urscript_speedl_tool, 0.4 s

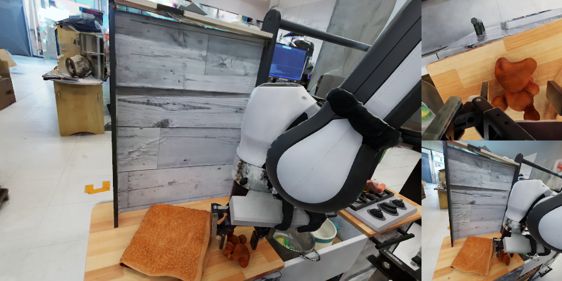R 115 370 327, 1 100 -2, -99 0 -10, 70. Camera 514, 6 38 92, 99 -15 0

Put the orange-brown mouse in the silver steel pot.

speedl(in_tool([0.001, 0.000, 0.016, 0.00, 0.00, 0.00]), a=5)
rq_move(168)
